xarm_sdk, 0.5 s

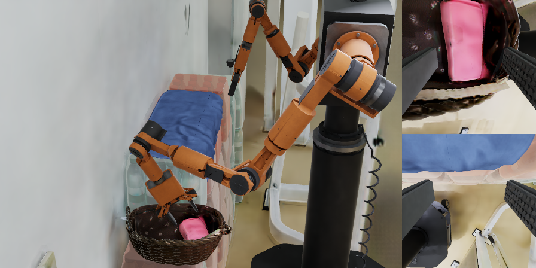R 379 -409 293, 26 1 -96, -1 -100 -1, 72. L 448 204 140, -33 -36 -87, -82 -35 45, 68. Camera 154 1774 1264, 14 -87 -47, -99 -16 0
right.set_servo_cartesian([378.6, -408.8, 292.9, -179.2, -15.2, -1.1])
right.set_gripper_position(846)
left.set_servo_cartesian([448.0, 203.8, 139.7, 152.5, -10.1, -61.8])
left.set_gripper_position(793)

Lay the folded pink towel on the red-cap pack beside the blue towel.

right.set_servo_cartesian([376.6, -409.7, 291.8, -179.2, -15.2, -1.1])
left.set_servo_cartesian([451.3, 200.0, 137.1, 152.5, -10.4, -63.2])
left.set_gripper_position(784)
